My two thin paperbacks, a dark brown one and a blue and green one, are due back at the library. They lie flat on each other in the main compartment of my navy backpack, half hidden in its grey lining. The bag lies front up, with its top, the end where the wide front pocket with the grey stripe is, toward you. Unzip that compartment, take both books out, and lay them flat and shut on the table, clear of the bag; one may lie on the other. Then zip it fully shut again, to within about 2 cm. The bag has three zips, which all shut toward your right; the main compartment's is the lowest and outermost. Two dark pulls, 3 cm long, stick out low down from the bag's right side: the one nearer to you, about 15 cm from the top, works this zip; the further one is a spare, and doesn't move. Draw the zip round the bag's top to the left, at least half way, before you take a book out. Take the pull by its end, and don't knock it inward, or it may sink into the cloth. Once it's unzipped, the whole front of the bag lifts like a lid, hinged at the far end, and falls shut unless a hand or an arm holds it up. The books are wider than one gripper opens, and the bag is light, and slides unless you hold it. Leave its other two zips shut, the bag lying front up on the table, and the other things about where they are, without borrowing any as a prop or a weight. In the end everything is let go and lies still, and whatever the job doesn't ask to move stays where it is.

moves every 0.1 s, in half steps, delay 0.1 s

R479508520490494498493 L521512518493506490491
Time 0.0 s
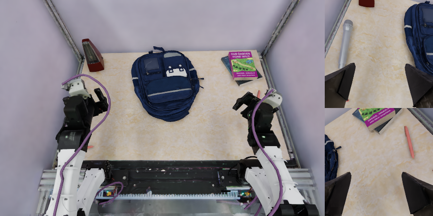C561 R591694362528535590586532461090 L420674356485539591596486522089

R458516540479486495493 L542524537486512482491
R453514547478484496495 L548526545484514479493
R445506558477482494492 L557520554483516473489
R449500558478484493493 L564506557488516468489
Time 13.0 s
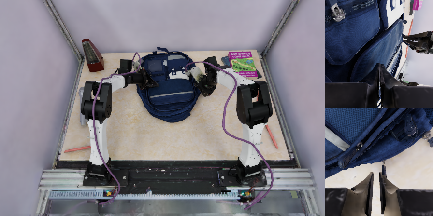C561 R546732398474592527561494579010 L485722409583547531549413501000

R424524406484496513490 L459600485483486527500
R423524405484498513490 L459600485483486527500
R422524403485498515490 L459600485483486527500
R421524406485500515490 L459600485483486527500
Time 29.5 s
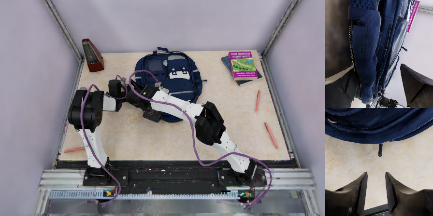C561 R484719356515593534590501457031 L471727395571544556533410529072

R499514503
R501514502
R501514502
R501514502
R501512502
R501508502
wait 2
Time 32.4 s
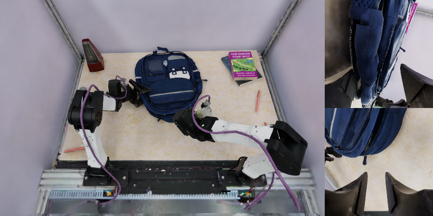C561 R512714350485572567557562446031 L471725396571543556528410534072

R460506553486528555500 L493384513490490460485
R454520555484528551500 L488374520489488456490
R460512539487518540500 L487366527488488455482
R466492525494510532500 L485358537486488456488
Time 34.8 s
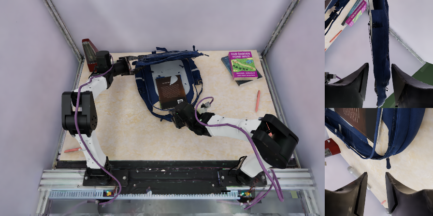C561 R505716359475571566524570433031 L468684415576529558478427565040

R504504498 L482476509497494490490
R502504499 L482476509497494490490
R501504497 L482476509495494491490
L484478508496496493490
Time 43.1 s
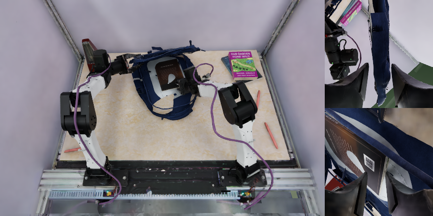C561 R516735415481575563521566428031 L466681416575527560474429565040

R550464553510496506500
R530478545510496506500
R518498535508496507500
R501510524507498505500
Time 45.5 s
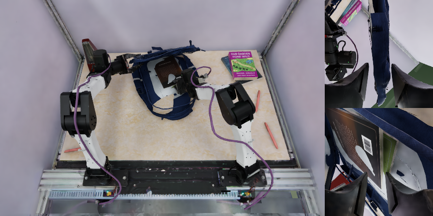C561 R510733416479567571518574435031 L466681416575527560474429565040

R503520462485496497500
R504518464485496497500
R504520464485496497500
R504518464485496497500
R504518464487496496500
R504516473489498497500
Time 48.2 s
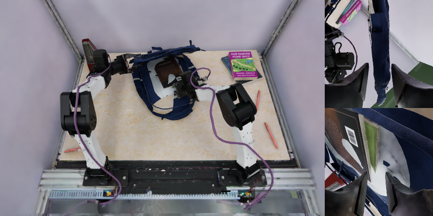C561 R511735409479574564522568430031 L466681416575527560474429565040

R511424512507488505500
R519414537514492509500
R534416566516494510500
R544418588517496511500
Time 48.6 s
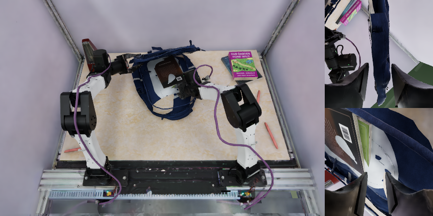C561 R514733405478578559527563427031 L466681416576527560474429565040

R527418587520496512500
R516426600522496511500
R509446604519494510500
R496460588516494510500
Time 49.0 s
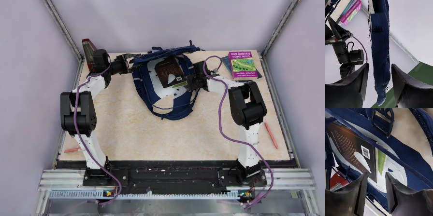C561 R524727415478577560525564427031 L466681416576527560474429565040

R498474596515494508500
R503480600513496507500
R497474598514496506500
R501474606515498508500
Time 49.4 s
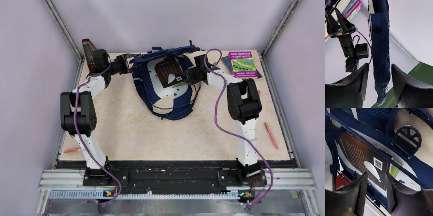C561 R524727425476577560526564428031 L466681416576527560474429565040

R502476598514498506500
R497474590514498506500
R494490571514496506500
R493498556514498506500
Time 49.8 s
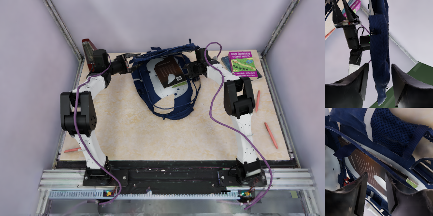C561 R526728435476577560526564428031 L466680416575526560473430565040

R490500550517498507500 L499504498
R489502548518498509500 L499504498
R489498544519498506500 L499504498
R491504543517498507500 L501504497
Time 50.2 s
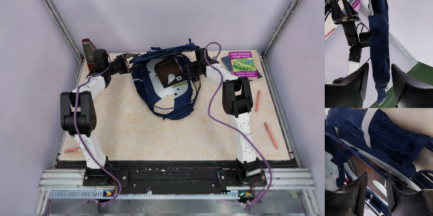C561 R526731437475577559526564428031 L466680416575526560473430565040

R494512539516500505500 L501504497
R497516538515500503500 L502504499
R495522534513500504500
R498528530513500502500
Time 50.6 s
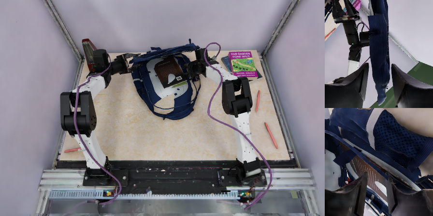C561 R525731439474575561526566430031 L466680416576526560473429565040

R499534528510502502500
R500536525507502501500
R502536521507502501500
R504536521
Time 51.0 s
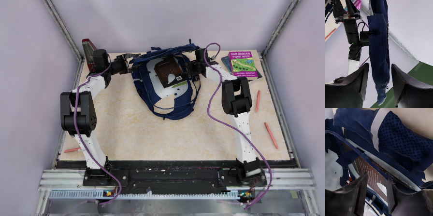C561 R524731440473573563526568432031 L466681416576527560474429565040

R505536518
R504536516
R506536515
R506536511
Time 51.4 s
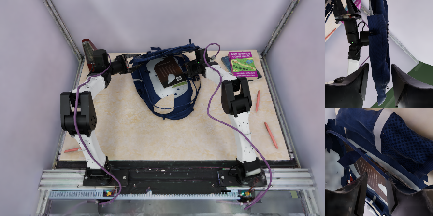C561 R524731442472571564525570433031 L466681416576527560474429565040

R506536503
R510536497494502497500
R510536493490502494500
R511536490490502494500
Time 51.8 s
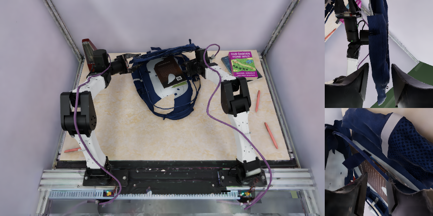C561 R523731444470568567524573436031 L466681416576527560474429565040

R511536490490502494500
R511538487490502494500
R511536487490502494500
R510522488490502494500
R511506490490502494500
R509490491490502494500
R509476491490502494500
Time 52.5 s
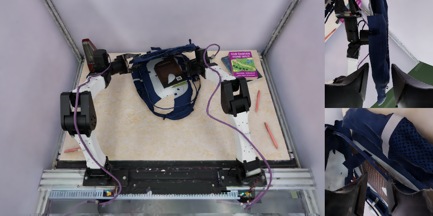C561 R523731444470568567524573436031 L466681416576527560474429565040

R512478494490502494500
R514476497494502497500
R516476501
R517478502
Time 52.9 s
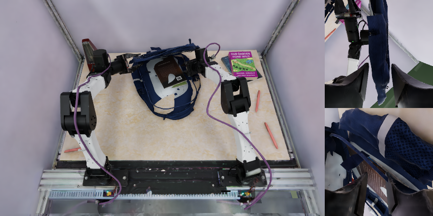C561 R524731443472571565524571434031 L466681416576527560474429565040

R518484504
R518492504
R512490510
R503480514507500501500
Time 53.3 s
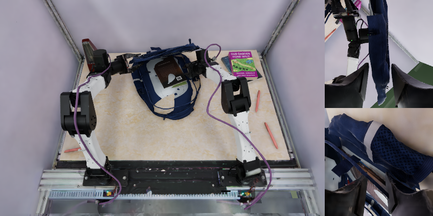C561 R526735442474574562525567430031 L466681416575527560473429565040

R500484513507498501500
R500490513507498501500
R500496513507498501500
R501502511
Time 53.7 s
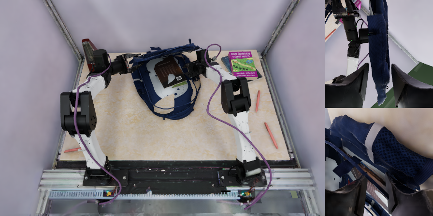C561 R526735443473573563525568431031 L466681416575527560473429565040

R502504508
R502506504
R503506501
R502506499
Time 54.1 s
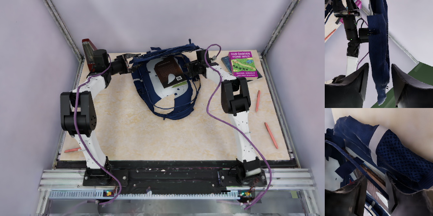C561 R526735444473571565525570433031 L466681416575527560473429565040

R504506498
R504506498
R504506498
R504506498
R503506496
R493506495497498499500
R481504494497494499500
R475504486497494499500
R472504481497494499500
R471504470497494499500
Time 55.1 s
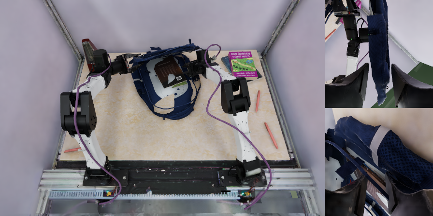C561 R526735445472571565525571434031 L466681416575527560474429565040

R466504461
R463506451495496498500
R457504443492496497500
R453504436489494497500
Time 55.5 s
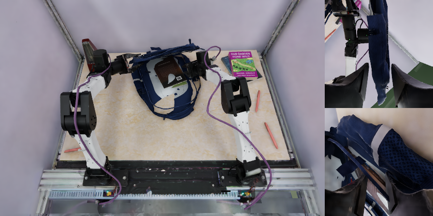C561 R525735444472568568524574437031 L466681416575527560474429565040

R452504435489492497500
R454504434487492498500
R451504433487492498500
R448504430486492498500
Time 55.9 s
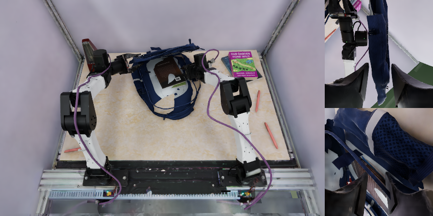C561 R523735441474567569524574437031 L466681416575527560474429565040

R444504428486490498500
R441504427486490498500
R441504427487488500500
R443504430487488500500
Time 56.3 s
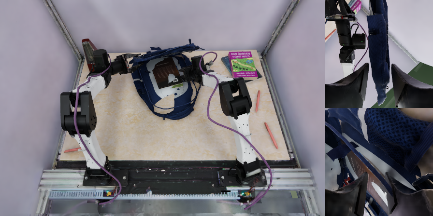C561 R520735437475567570523574437030 L466681416575527560474429565040

R445504434487488500500
R448504439486488498500
R454504443486488498500
R454504443486488498500
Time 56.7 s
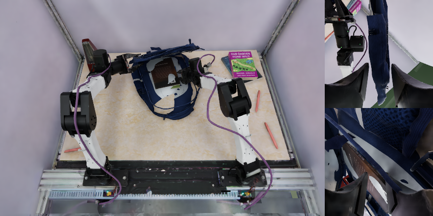C561 R517735434475567570523574437030 L466681416575527560474429565040

R453504441487488500500
R452504437487488500500
R452504437487488500500
R454504443486488498500
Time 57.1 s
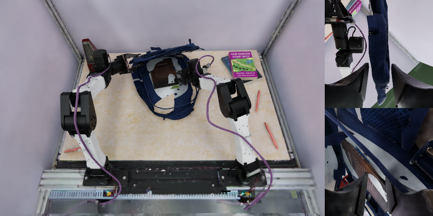C561 R516734433475567570523575438030 L466681416575527560474429565040

R459504447486488498500
R462504450486488498500
R465504450484488499500
R463504451484488499500
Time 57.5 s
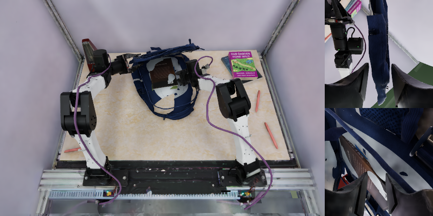C561 R515734431475567570523575438031 L466681416575527560474429565040

R463504451484488499500
R465504450485488501500
R463504451485488501500
R476500458484486499500
R487496466484486499500
R498492474486486498500
R509488482486484498500
R513486473487486498500
R516484465490490498500
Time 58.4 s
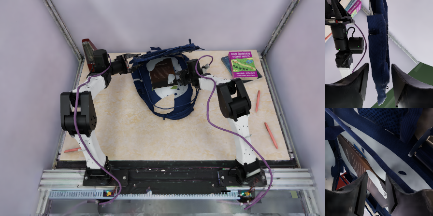C561 R515735431472568568525573436031 L466681416575527560474429565040

R516486444490496498500
R516486426492500497500
R513486426492504497500
R509488435494506497500
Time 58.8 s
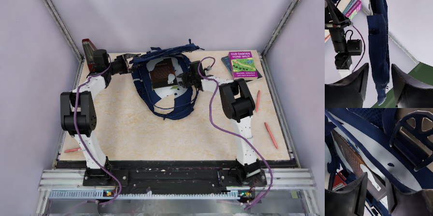C561 R517735425471570566525572435030 L466681416575527560474429565040

R497492452496508497500
R489496461496508497500
R479496468495506498500
R470498468493502499500
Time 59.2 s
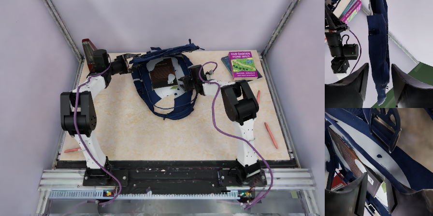C561 R519735420475569568522572435030 L466681416575527560474429565040

R463498463493500499500
R456498460493498499500
R455498456493498499500
R455498453490496498500
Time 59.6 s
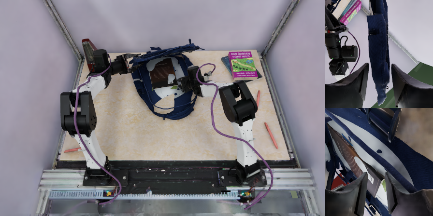C561 R516735419477569569521573435031 L466681416575527560474429565040

R457498452490496498500
R453500448488494499500
R446498445489492501500
R444500444489492501500
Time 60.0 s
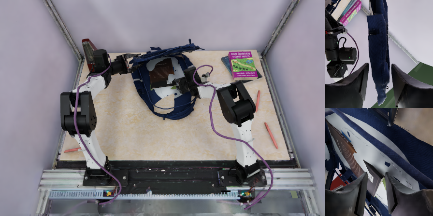C561 R513735418479568570520573435031 L466681416575527560474429565040

R444500444489490501500
R442500445489490501500
R442500445488490502500
R442500445488490502500
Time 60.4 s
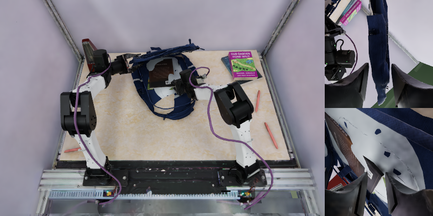C561 R509734416479568570520573435031 L466681416575527560474429565040

R450500452488490502500
R451500453489490501500
R453500457489490501500
R450500456489490501500
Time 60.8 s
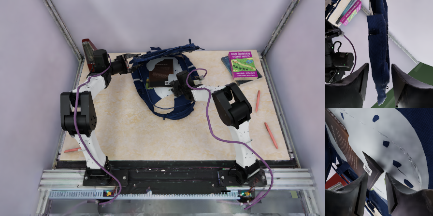C561 R506734414480568570520573435031 L466681416575527560474429565040

R448500457489490501500
R447500458489490501500
R447500460489488501500
R449500463489490501500
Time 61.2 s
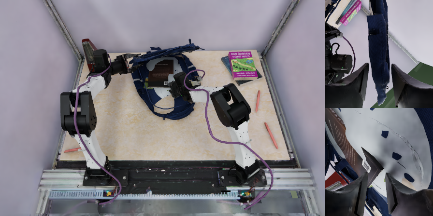C561 R503734412480569570520573434031 L466681416575527560474429565040

R457500469490490503500
R463500472490490503500
R467500472490490503500
R468500474490490503500
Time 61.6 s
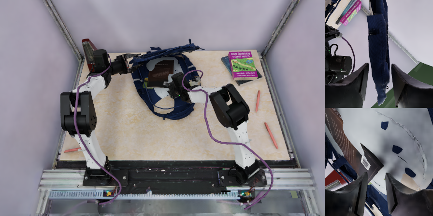C561 R501734411480569569521572434031 L466681416575527560474429565040

R468500474490490503500
R468498474490490503500
R468500474492490502500
R468498474492490502500
R479496473492486502500
R490492472492482502500
R501490472492478502500
R510486472492474502500
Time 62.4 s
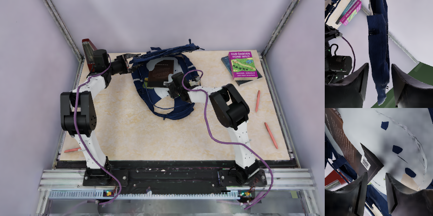C561 R501734411478569569521572434031 L466681416575527560474429565040

R519484472491468500500
R526478475492466497500
R528480481494456497500
R532482488494448497500
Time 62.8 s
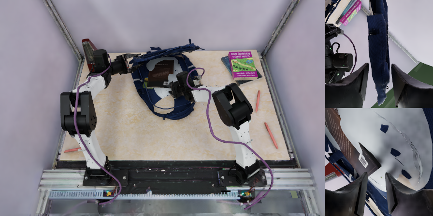C561 R503735410469570565527572436031 L466681416575527560474429565040

R534482491495442496500
R534482496497440495500
R520484503498438496500
R504484507502436499500
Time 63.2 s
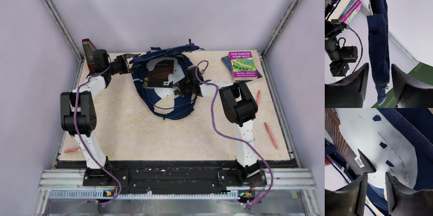C561 R509735411456572554542570442031 L466681416575527560474429565040

R489484510502438499500
R487486509502444499500
R486486507500452500500
R488486499500466500500
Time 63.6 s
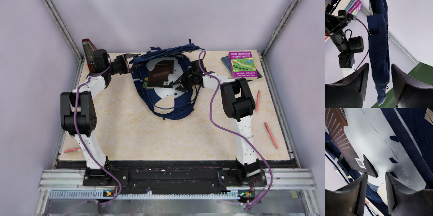C561 R509735415444571542555570455031 L466681416575527560474429565040

R489488497500470500500
R487490498500472500500
R488492502500476500500
R485494501502478499500
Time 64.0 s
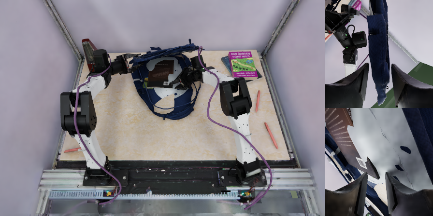C561 R508735417438571533560570462031 L466681416575527560474429565040

R487496498501482497500
R489496497501486497500
R491496496501490497500
R493496495501494497500
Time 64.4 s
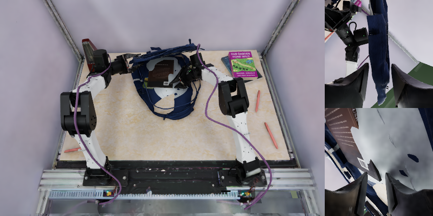C561 R506735418436571529562571467031 L466681416575527560474429565040

R493496495
R493496495
R493496495
R494496497
R495496494
R488496499
R483496502
R481496503
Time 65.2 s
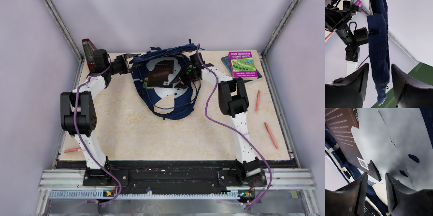C561 R506735418435571528563571467031 L466681416575527560474429565040

R477496503
R474496502
R471494501
R469494501
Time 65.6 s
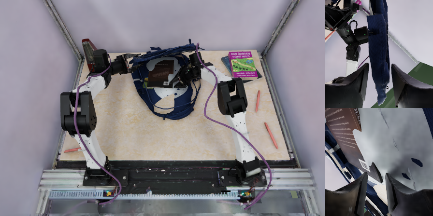C561 R505735419435571528563571467031 L466681416575527560474429565040

R466496500502500499500
R468494499
R465496498
R462494500
